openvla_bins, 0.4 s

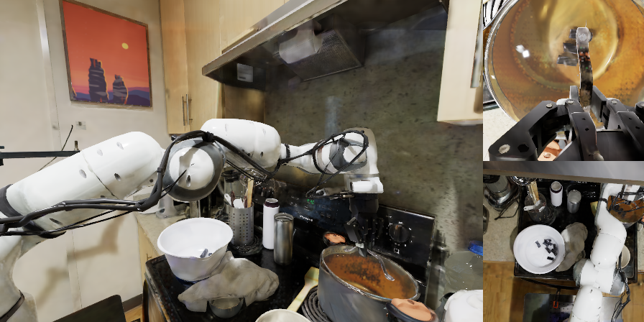R 348 252 545, -1 100 -6, 92 3 39, 13. Camera 502, -1 -99 -13

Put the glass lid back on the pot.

128 129 128 127 127 128 130
